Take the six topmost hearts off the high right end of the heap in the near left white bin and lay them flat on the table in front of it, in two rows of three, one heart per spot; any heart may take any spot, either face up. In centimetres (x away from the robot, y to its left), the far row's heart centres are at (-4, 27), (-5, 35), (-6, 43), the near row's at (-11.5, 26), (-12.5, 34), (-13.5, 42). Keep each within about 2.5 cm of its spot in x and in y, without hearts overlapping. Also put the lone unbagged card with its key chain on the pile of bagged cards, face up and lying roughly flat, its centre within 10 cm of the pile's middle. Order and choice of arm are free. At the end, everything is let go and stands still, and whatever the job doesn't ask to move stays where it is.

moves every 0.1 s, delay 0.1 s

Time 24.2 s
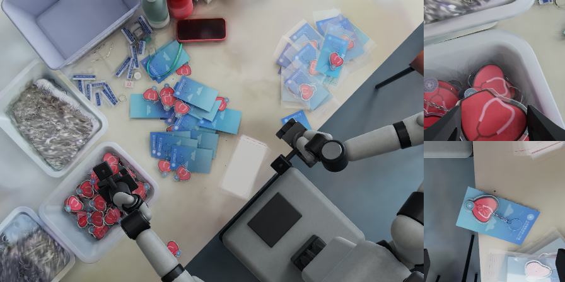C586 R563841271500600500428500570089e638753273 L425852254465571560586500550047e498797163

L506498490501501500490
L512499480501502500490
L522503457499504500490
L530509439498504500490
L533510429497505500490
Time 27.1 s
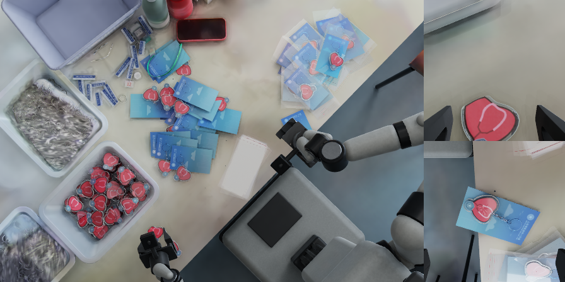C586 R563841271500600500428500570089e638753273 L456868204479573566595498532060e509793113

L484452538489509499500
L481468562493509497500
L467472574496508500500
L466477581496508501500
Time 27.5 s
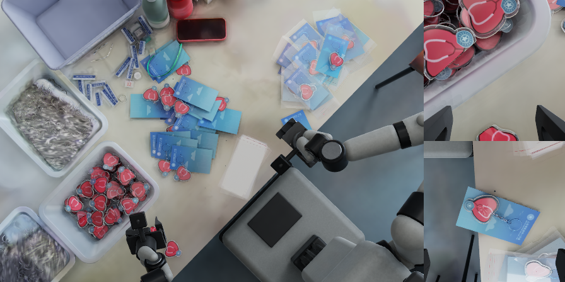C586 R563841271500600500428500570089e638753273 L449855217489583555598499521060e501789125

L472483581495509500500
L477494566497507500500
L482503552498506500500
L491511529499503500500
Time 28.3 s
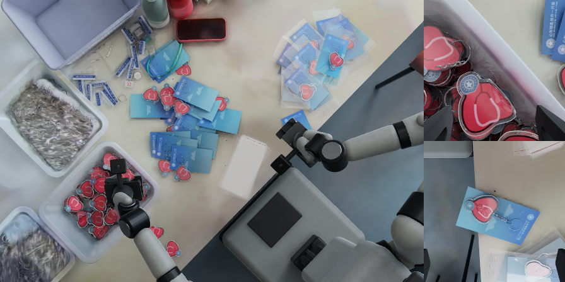C586 R563841271500600500428500570089e638753273 L436857248495587549600500510060e495789164

hold
hold
hold
L498507499
L498515499
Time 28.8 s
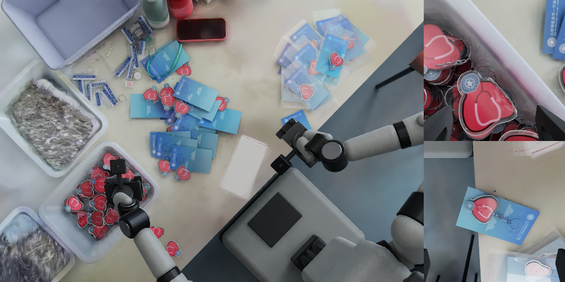C586 R563841271500600500428500570089e638753273 L436858248495587549600501510060e495790164

L498516500
L499515501
L500510502
L500508502
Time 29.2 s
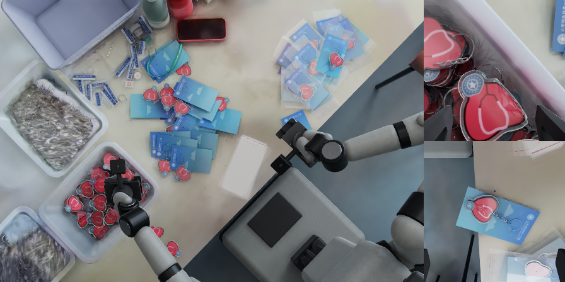C586 R563841271500600500428500570089e638753273 L435863248494587549600501510060e496791167

L500505501
L501503500
L502502500
L502502500
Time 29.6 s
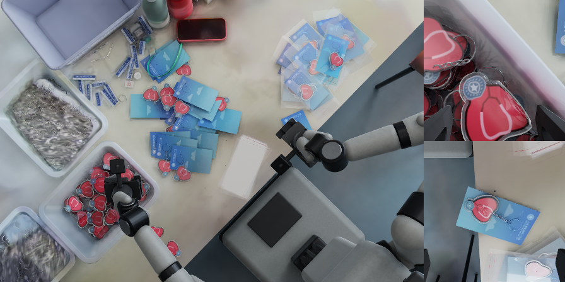C586 R563841271500600500428500570089e638753273 L434864248494587549600501510060e496791168

L501502500
L501503500
L501502500
L501502500
L501502499500501500478
L502501499500501500478
L501501499500500500487
L501502499500500499492
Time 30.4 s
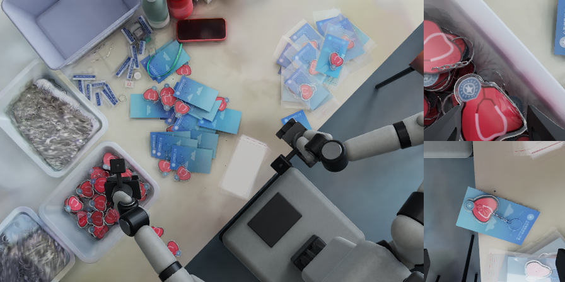C586 R563841271500600500428500570089e638753273 L435863249494586550600501509047e496791168

L501498499499500499492
L501493498499500499492
L501478498
L500464499
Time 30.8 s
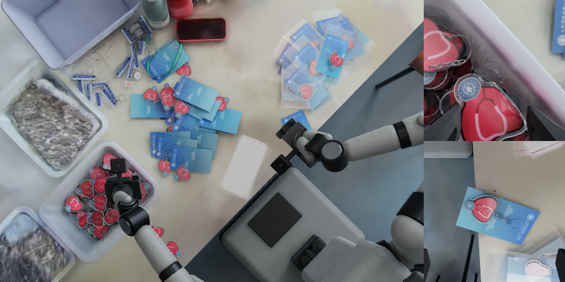C586 R563841271500600500428500570089e638753273 L436863248496587549600500509047e496791167

L503465495
L507472490
L506488490
L501501491
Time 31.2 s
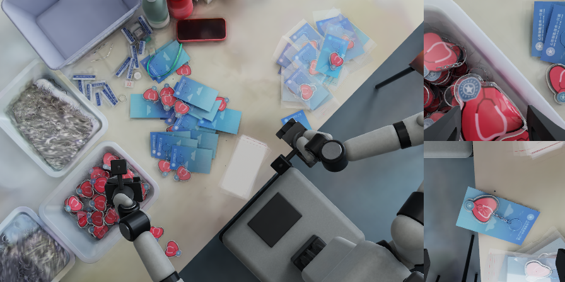C586 R563841271500600500428500570089e638753273 L439851247496587550600500508047e494788160

L499502496
L499498499
L498497500
L498498499
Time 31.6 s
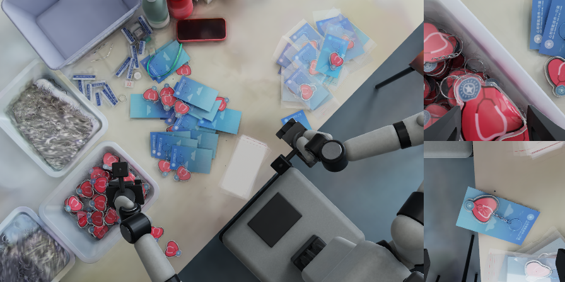C586 R563841271500600500428500570089e638753273 L439852246496587549600500508047e494788158

L499498500
L499498500
hold
hold
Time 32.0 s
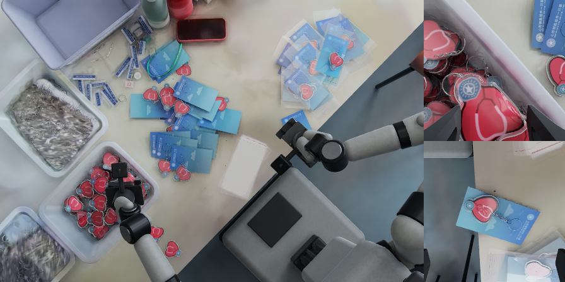C586 R563841271500600500428500570089e638753273 L439852245496587549600500509047e494788157

hold
L508499493501502501490
L517500484501505500490
L532503466499510500490
L542507453498513500490
L548507447498515500490
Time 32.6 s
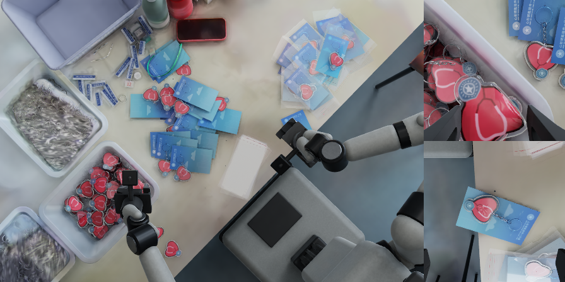C586 R563841271500600500428500570089e638753273 L448850239500586551600500499047e494786146

L547506444498514500490
L544520449499513500490
L539535454498512500490
L526556470498507499490
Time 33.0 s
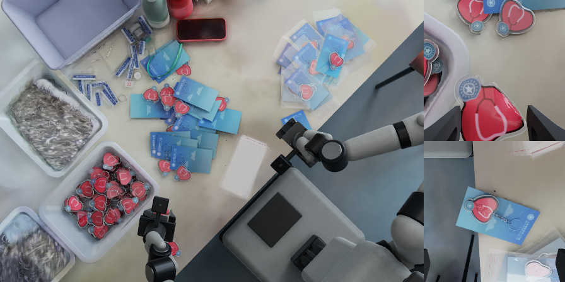C586 R563841271500600500428500570089e638753273 L466854220509586550598501479047e497778126

L514566486499503499490
L503554499
L504539502
L502520504
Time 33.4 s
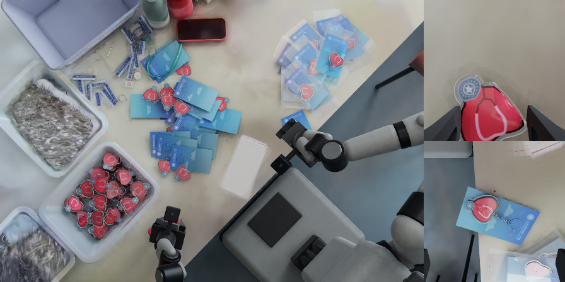C586 R563841271500600500428500570089e638753273 L471876214512587547597500475047e501787124

L500510502
L500504501
L500503500
hold
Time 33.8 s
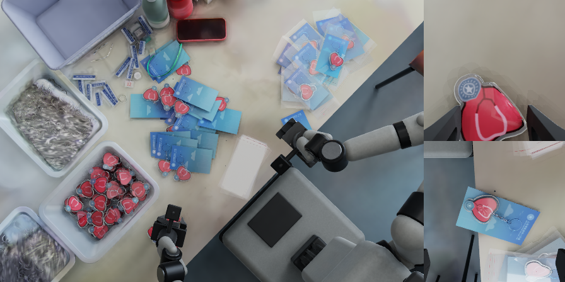C586 R563841271500600500428500570089e638753273 L471879214512587548597500475047e501790125

hold
hold
hold
hold
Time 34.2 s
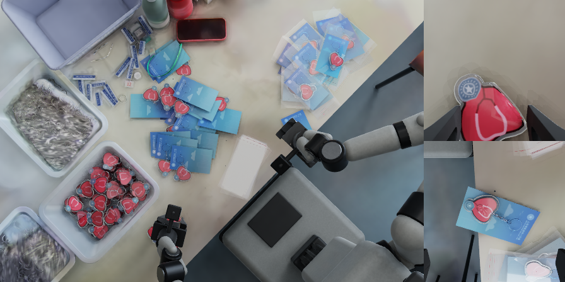C586 R563841271500600500428500570089e638753273 L471880214512587548597500475047e501791126

hold
hold
L499499500500500500517
L500498500500500500517
L500491500499501501514
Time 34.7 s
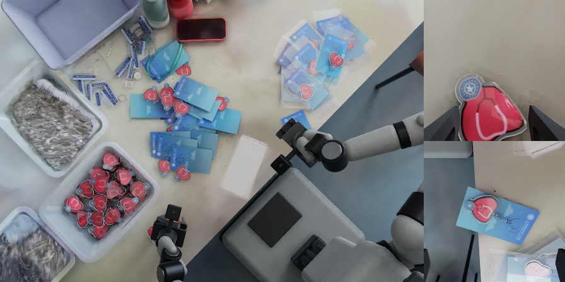C586 R563841271500600500428500570089e638753273 L471879215512587548597500475056e501790125

L500483500
L500465500498503501500
L499451500496504501500
L491442507494508502500
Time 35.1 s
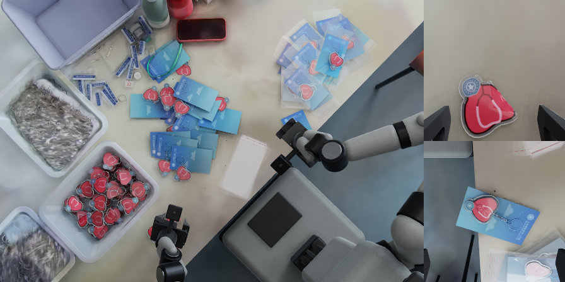C586 R563841271500600500428500570089e638753273 L472872214513588546596500472063e500786125

L483441514493510503500
L469457527491512505500
L461471540491514506500
L458489545491514505500
